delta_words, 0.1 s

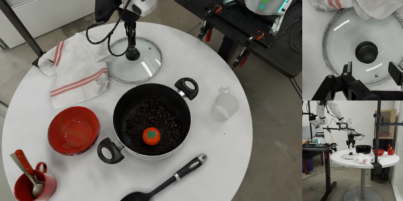R -73 547 532, -4 100 -1, -11 0 99, 68. Camera 663, 0 89 46, 100 0 0

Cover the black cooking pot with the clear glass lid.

R left 1 down 6 away 4 tipaway 1 tipright 2 close 1
